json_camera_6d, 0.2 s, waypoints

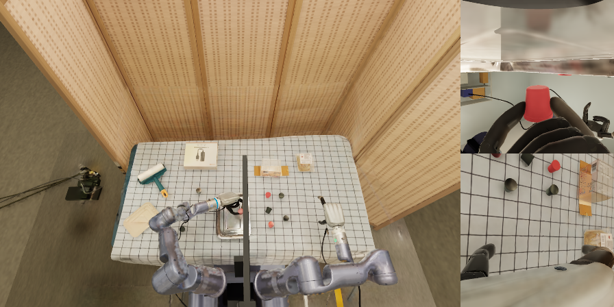R 436 273 1268, -35 5 94, -3 -100 4, 104, tips -7 68 140, -12 157 139, -25 79 102, -36 78 79, -53 79 71. L 54 311 1400, 72 69 -11, 67 -64 37, 23, tips 32 94 112, 60 116 132, 54 76 86, 61 79 67, 72 81 52. Camera 1416, -2 -51 -86
{"right": {"position": [0.436, 0.273, 1.268], "rotation": [-0.938, 0.010, -0.348, -0.026, -0.999, 0.042], "gripper": 0.104, "thumb": [-0.007, 0.068, 0.140], "index": [-0.012, 0.157, 0.139], "middle": [-0.025, 0.079, 0.102], "ring": [-0.036, 0.078, 0.079], "little": [-0.053, 0.079, 0.071]}, "left": {"position": [0.054, 0.311, 1.400], "rotation": [-0.181, 0.336, 0.924, 0.671, -0.644, 0.366], "gripper": 0.023, "thumb": [0.032, 0.094, 0.112], "index": [0.060, 0.116, 0.132], "middle": [0.054, 0.076, 0.086], "ring": [0.061, 0.079, 0.067], "little": [0.072, 0.081, 0.052]}}

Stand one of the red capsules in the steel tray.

{"right": {"position": [0.436, 0.273, 1.268], "rotation": [-0.938, 0.010, -0.348, -0.026, -0.999, 0.042], "gripper": 0.104, "thumb": [-0.007, 0.068, 0.140], "index": [-0.012, 0.157, 0.139], "middle": [-0.025, 0.079, 0.102], "ring": [-0.036, 0.078, 0.079], "little": [-0.053, 0.079, 0.071]}, "left": {"position": [0.054, 0.316, 1.409], "rotation": [-0.180, 0.334, 0.925, 0.671, -0.646, 0.364], "gripper": 0.007, "thumb": [0.032, 0.094, 0.112], "index": [0.060, 0.115, 0.132], "middle": [0.054, 0.076, 0.086], "ring": [0.061, 0.079, 0.067], "little": [0.072, 0.081, 0.052]}}
